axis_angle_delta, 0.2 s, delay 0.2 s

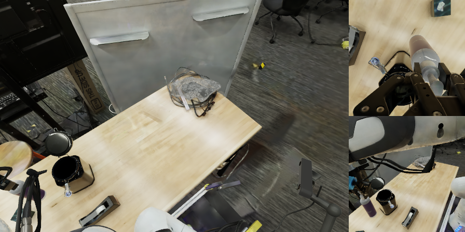R 481 319 289, -3 0 -100, 88 48 -2, 27. Camera 7 -6 946, 42 -35 -84, -64 -77 0

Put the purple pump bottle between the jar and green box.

position: 1.1 1.2 -6.6; rotation: -0.14 -0.54 -0.83 2.8; gripper: 0.0
